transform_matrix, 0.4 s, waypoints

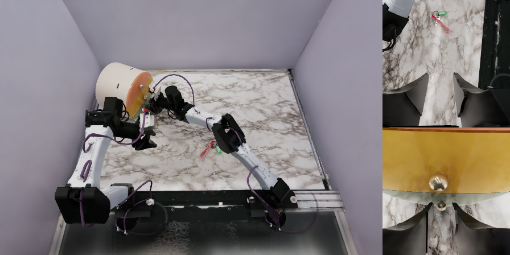R 473 252 77, 37 91 -20, 93 -38 2, 35. L 200 184 220, 11 -84 -54, -99 -14 1, 46. Camera -173 44 954, 50 -1 -87, -2 -100 0
right matrix: 0.054 0.926 0.374 0.473 0.189 -0.377 0.907 0.252 0.980 0.022 -0.196 0.077; gripper: 0.035
left matrix: 0.083 -0.990 0.115 0.200 -0.529 -0.142 -0.837 0.184 0.845 0.009 -0.535 0.220; gripper: 0.046

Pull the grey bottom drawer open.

right matrix: 0.098 0.923 0.372 0.475 0.212 -0.385 0.898 0.259 0.972 -0.009 -0.233 0.068
left matrix: 0.084 -0.990 0.114 0.200 -0.528 -0.141 -0.837 0.184 0.845 0.010 -0.535 0.219
